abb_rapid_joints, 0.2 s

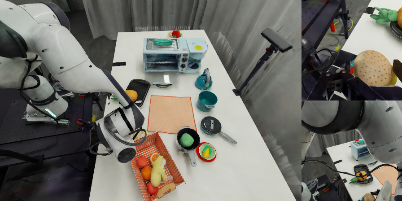R joints -32 37 -11 -116 33 99 10, 343 -167 61, -19 80 -57, 97 24 0, 75. Camera 463 -626 793, 12 60 -79, 98 -20 -1
MoveAbsJ [-31.8,37.2,-11.4,-116.4,33.4,98.6,9.6], vmax, fine, tool0;
g_MoveTo 75.2;

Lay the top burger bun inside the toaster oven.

MoveAbsJ [-31.8,37.0,-11.4,-116.5,33.3,98.6,9.7], vmax, fine, tool0;
g_MoveTo 34.1;
